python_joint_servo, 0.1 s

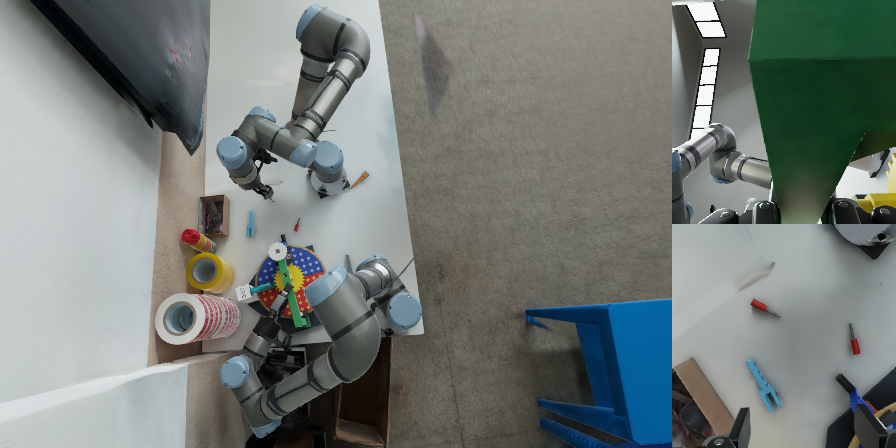R joints -54 -57 -122 -92 90 177, 286 -260 270, -1 0 -100, -63 77 1, 74. L joints -82 -115 -98 -148 60 -90, 312 83 247, -79 -61 0, 0 -1 -100, 27. Camera 219 244 1429, -11 -24 -96, -91 42 0
right.servo_j([-0.937, -0.986, -2.122, -1.605, 1.573, 3.084])
right.gripper.move(0.074)
left.servo_j([-1.429, -2.011, -1.704, -2.575, 1.052, -1.567])
left.gripper.move(0.027)

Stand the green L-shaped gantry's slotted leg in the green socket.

left.servo_j([-1.429, -2.018, -1.709, -2.563, 1.051, -1.567])
left.gripper.move(0.000)
